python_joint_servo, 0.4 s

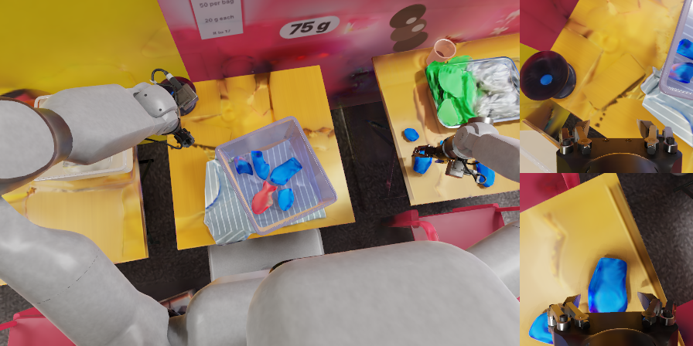R joints -153 -20 62 70 -53 27 -5, 353 -598 25, 11 -5 -99, 39 92 0, 82. L joints -70 -73 135 -105 -111 25 6, 487 200 247, 20 0 -98, -83 -54 -17, 68. Camera 127 26 1129, 23 -3 -97, -15 -99 0
right.servo_j([-2.666, -0.348, 1.087, 1.227, -0.917, 0.477, -0.081])
right.gripper.move(0.082)
left.servo_j([-1.230, -1.271, 2.354, -1.824, -1.935, 0.430, 0.106])
left.gripper.move(0.068)

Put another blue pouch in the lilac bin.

right.servo_j([-2.684, -0.380, 1.056, 1.201, -0.886, 0.453, -0.054])
left.gripper.move(0.069)
